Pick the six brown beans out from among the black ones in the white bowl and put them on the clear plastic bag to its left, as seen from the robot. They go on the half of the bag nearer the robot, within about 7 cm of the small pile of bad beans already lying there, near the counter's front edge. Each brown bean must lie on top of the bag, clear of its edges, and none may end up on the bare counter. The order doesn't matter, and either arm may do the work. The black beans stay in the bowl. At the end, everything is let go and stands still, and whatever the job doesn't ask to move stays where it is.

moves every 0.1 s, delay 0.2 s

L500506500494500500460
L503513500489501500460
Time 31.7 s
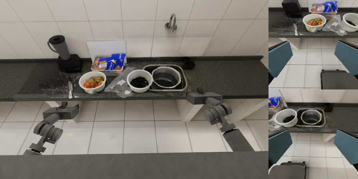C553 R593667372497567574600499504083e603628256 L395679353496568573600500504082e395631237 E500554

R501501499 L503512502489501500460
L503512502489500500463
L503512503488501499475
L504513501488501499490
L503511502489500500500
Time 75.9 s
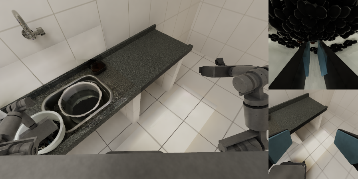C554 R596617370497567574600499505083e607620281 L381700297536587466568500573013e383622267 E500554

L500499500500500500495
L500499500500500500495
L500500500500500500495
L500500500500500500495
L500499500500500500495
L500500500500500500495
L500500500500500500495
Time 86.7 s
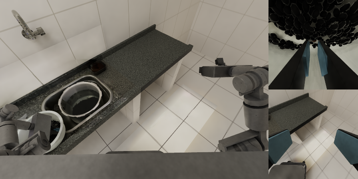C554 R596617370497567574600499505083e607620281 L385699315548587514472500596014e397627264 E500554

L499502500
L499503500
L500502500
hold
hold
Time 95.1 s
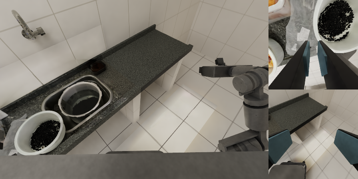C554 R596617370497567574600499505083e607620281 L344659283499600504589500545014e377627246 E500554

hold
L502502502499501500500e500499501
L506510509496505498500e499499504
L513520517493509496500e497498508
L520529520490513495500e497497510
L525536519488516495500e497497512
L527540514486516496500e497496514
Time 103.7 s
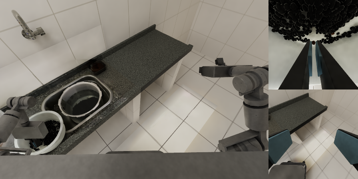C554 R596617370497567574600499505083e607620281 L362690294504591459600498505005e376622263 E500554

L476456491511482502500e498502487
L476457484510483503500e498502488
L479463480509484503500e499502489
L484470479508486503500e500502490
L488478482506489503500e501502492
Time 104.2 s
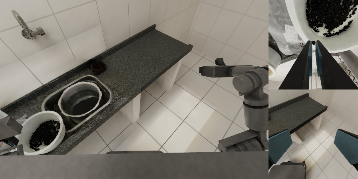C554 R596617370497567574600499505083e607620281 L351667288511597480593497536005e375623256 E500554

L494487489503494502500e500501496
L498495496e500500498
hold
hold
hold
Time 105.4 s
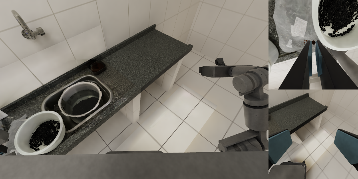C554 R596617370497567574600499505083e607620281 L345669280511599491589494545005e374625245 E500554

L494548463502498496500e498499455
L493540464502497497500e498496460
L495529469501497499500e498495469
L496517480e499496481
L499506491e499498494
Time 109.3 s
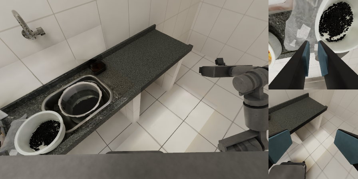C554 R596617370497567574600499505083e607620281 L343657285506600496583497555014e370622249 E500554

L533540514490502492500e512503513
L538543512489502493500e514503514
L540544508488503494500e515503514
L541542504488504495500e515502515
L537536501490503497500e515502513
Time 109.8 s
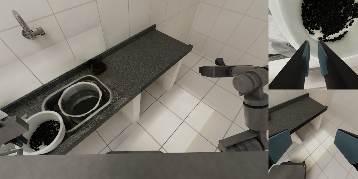C554 R596617370497567574600499505083e607620281 L359678292519596479584496554014e375624255 E500554

L532531498491503498500e513501511
L524522497493503499500e510500509
L514512497496502500500e506500505
L505504499e502500501
hold
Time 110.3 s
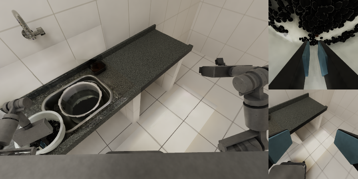C554 R596617370497567574600499505083e607620281 L375695293522590463587500550014e381625261 E500554

hold
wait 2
L500502501499500500500e499498504
L501508501497501498500e498494512
L501512501495501497500e497490517
L500509500496500498500e497491515
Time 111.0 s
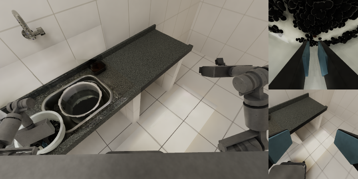C554 R596617370497567574600499505083e607620281 L376697293522589460587501549014e382624262 E500554

L499503500e499496506
hold
hold
hold
hold
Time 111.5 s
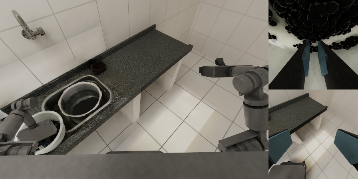C554 R596617370497567574600499505083e607620281 L377700293524587457587500549014e381622267 E500554

L500500500500500500526
L500500500500500500526
L500500500500500500512
hold
hold
hold
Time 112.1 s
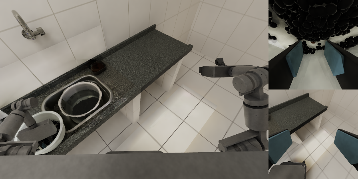C554 R596617370497567574600499505083e607620281 L377700293524587457587500549040e381622267 E500554

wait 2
L498499499
L496499498
L496500498
L497500498
L498500498
hold
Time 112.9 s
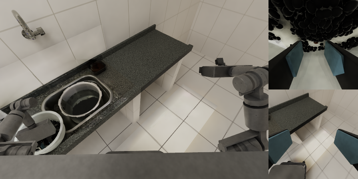C554 R596617370497567574600499505083e607620281 L375700293524587457587500549040e380622267 E500554

hold
L500493500
L500487500
L499492501
hold
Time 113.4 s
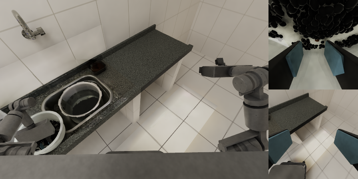C554 R596617370497567574600499505083e607620281 L375698292524587457587500549040e380622266 E500554

hold
hold
hold
L502501501500500500474
L504501501500500500474
L504501501500500500487
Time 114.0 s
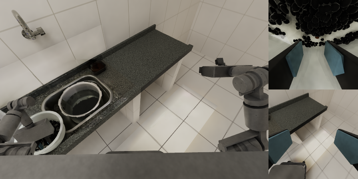C554 R596617370497567574600499505083e607620281 L375697292524587457587500549033e380622266 E500554

L503501502
L503501502
L503501501
L502500501
L501501501
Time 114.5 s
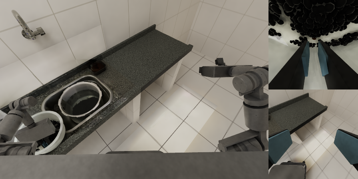C554 R596617370497567574600499505083e607620281 L376698293524587457587500549015e381622266 E500554

L501502500
L500502500
L500503500
L500502500
L500502500
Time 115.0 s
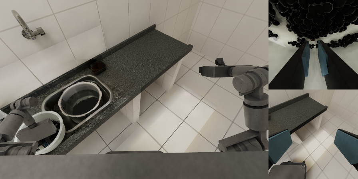C554 R596617370497567574600499505083e607620281 L377699293524587457587500549015e381622267 E500554

L500502500
L500502500
L500502500
L500502500
hold
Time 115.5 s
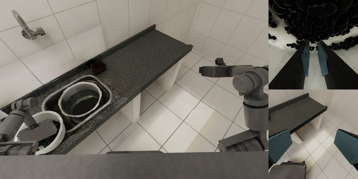C554 R596617370497567574600499505083e607620281 L377700293524587457587500549015e381622267 E500554

hold
hold
hold
L500499500500500499495
L500499500500500499495
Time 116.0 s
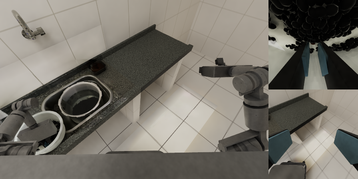C554 R596617370497567574600499505083e607620281 L377701293524587457587500549015e381622267 E500554

L500500500500500500495
L500500500500500500495
L500500500500500500495
L500499500500500500495
L500499500500500500495
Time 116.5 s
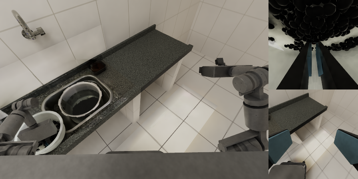C554 R596617370497567574600499505083e607620281 L377700293525587457587500549007e381622267 E500554

L500500500500500500509
hold
hold
hold
hold
L498497501e499499500
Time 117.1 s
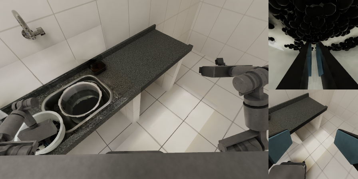C554 R596617370497567574600499505083e607620281 L377700293525587457587500549007e381622267 E500554

L493489502502498499500e496499497
L485479503504497499500e493500492
L477470503506496500500e489500490
L472462500507494501500e487500487
L467456496507494502500e486499486
L464452490508494503500e486498485
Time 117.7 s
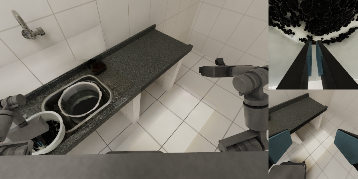C554 R596617370497567574600499505083e607620281 L369689294527589464585496553007e378622264 E500554

L463450484509494505500e486499484
L467453479508495506500e488498484
L472458476506495507500e489498487
L478465478505496507500e491498489
L485474482504497505500e493498491
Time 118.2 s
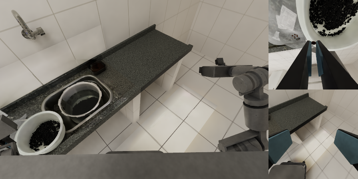C554 R596617370497567574600499505083e607620281 L351664285522595480579495561007e371621256 E500554

L491485489502498503500e496499495
L497495496e499499498
hold
hold
hold
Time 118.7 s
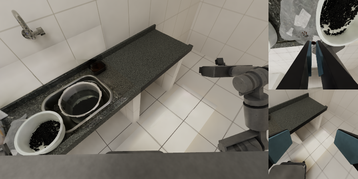C554 R596617370497567574600499505083e607620281 L346654279516597485577497564007e368621252 E500554

hold
L499504500501501500500e500501497
L499513500502503499500e501503491
L498525498502504498500e501505483
L497535496503505498500e502507476
L497542491503506497500e503507471
L496547486504507497500e504506467
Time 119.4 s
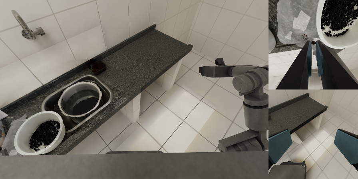C554 R596617370497567574600499505083e607620281 L344662279517598488580494560007e369622247 E500554

L495549481504506498500e504505464
L495546476503504499500e504503464
L495541474503504500500e504501467
L495534475502503501500e504500471
L495525480502502501500e502499479
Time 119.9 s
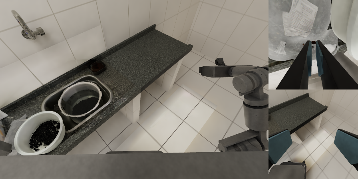C554 R596617370497567574600499505083e607620281 L342687271518598495586487549007e371625230 E500554

L497515486e501499487
L499505493e500499496
hold
hold
hold
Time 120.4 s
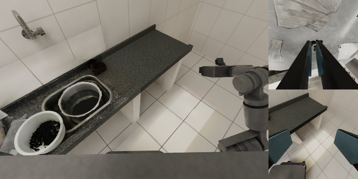C554 R596617370497567574600499505083e607620281 L340696264517598496587486547007e372625221 E500554

hold
L500499501500500500514
L500500500500500500506
L500500500
hold
hold
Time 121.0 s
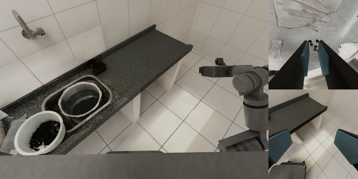C554 R596617370497567574600499505083e607620281 L340696264517598496587486547015e372625221 E500554

hold
hold
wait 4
L501496501e500500502
L505488503497499499500e499500507
L509477505495497498500e497500513
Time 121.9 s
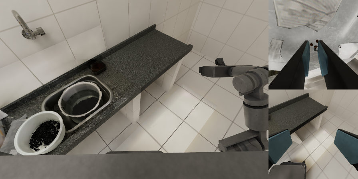C554 R596617370497567574600499505083e607620281 L340696263517598496587486547014e372625222 E500554

L512468507494496499500e498500517
L511462505492496500500e498500520
L510459502491496501500e497499522
L508460501492495502500e497498520
L506464498493495503500e497498518
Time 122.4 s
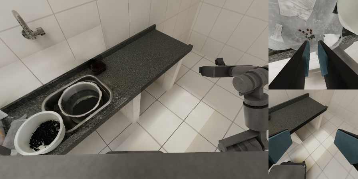C554 R596617370497567574600499505083e607620281 L346681264521597484583491554014e371625229 E500554

L504472497494496503500e499498514
L503483499497498501500e499499509
L501494501e500499503
L500499501
hold
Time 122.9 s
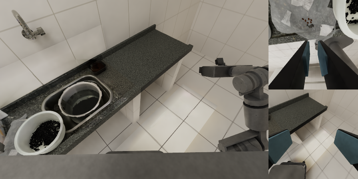C554 R596617370497567574600499505083e607620281 L349666263519595475580500560014e370624237 E500554

hold
hold
hold
hold
hold
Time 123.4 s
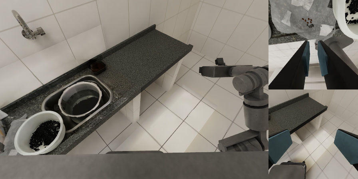C554 R596617370497567574600499505083e607620281 L349666263519595475580500560014e370624237 E500554

hold
hold
hold
hold
hold
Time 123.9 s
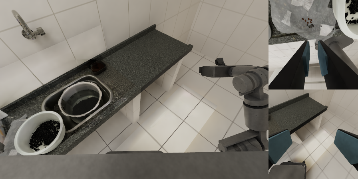C554 R596617370497567574600499505083e607620281 L349666263519595475580500560014e370624237 E500554

hold
hold
